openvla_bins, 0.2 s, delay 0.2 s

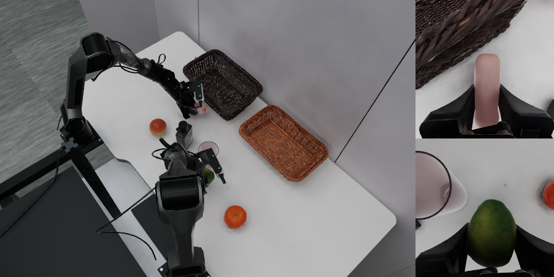R -22 132 1149, 31 39 87, 40 77 -49, 58. L -54 -116 1342, 44 43 79, 12 84 -53, 31. Camera 1119, 0 -53 -85

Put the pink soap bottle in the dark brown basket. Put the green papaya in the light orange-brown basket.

128 128 128 128 128 128 43 126 122 118 128 128 128 0
